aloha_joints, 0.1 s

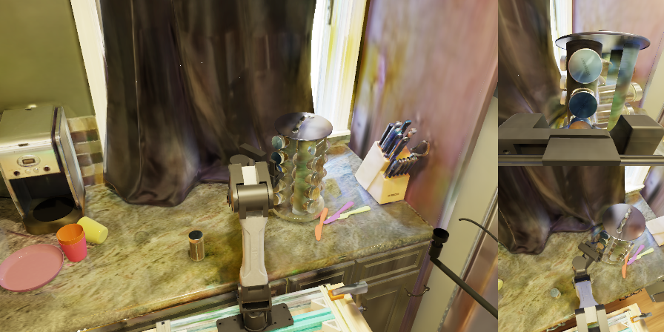R joints -9 99 46 55 51 -2, 412 -202 177, 50 -87 2, -87 -50 2, 41. Camera -654 214 955, 80 -24 -55, -29 -96 0
[-0.163, 1.731, 0.804, 0.961, 0.882, -0.040, 0.55]

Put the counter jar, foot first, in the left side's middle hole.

[-0.165, 1.729, 0.802, 0.960, 0.872, -0.039, 0.86]
